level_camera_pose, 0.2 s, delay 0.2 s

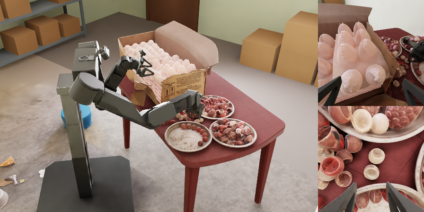R 220 1160 1580, 20 97 12, 85 -11 -52, 48. L -48 953 1791, 92 37 13, 14 1 -99, 99. Camera 1217, 0 56 83, 100 0 0
R555790645520597512585489448048 L488738698592537513514501401099

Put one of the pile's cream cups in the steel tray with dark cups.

R555791646520598510586488450048
